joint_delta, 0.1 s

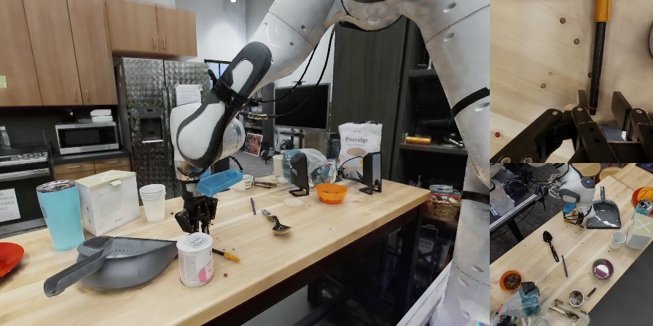R joints 12 24 12 -119 -7 140 10, 523 238 37, -6 -2 -100, -32 95 0, 32. Camera -27 520 385, 76 -60 -24, -63 -78 -2

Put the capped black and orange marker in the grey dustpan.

R503522497508495516501501
